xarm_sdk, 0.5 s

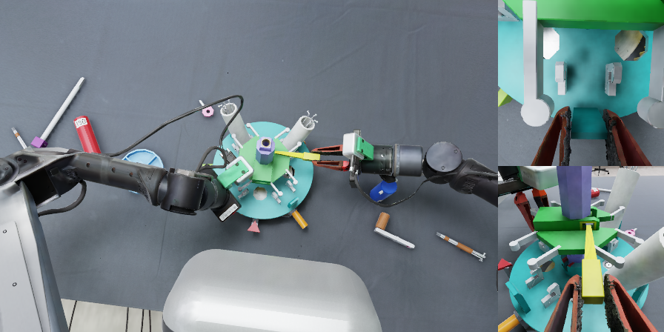R 430 -93 144, 3 96 -28, 100 -4 -3, 14. L 349 92 88, 24 -24 -94, -72 -70 0, 22. Camera 159 23 1027, 26 3 -96, 10 -99 0
right.set_servo_cartesian([429.9, -93.2, 144.4, -174.9, -73.4, 82.8])
right.set_gripper_position(148)
left.set_servo_cartesian([348.8, 92.3, 87.6, -180.0, -19.8, -45.9])
left.set_gripper_position(224)

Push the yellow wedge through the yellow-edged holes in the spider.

right.set_servo_cartesian([429.4, -87.8, 144.4, -174.2, -73.4, 82.6])
right.set_gripper_position(0)
left.set_servo_cartesian([348.7, 92.2, 87.6, -180.0, -19.8, -45.8])
left.set_gripper_position(0)
